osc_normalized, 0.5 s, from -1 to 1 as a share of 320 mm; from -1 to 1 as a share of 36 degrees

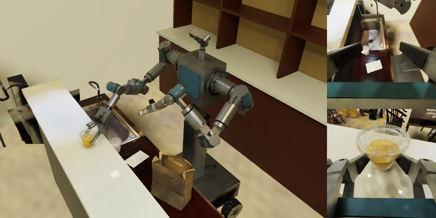R 792 -35 262, 78 28 -55, 34 -94 1, 63. L 430 28 356, -5 -74 -67, -100 7 0, 92. Base. Camera 1174 1311 1393, -46 -68 -56, -83 56 0

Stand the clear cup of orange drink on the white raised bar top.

[0.003, 0.001, -0.012, 0.015, -0.008, -0.008, -0.99, 0.000, 0.000, 0.000, 0.000, 0.000, 0.000, -0.98, 0.000, 0.000, 0.000]
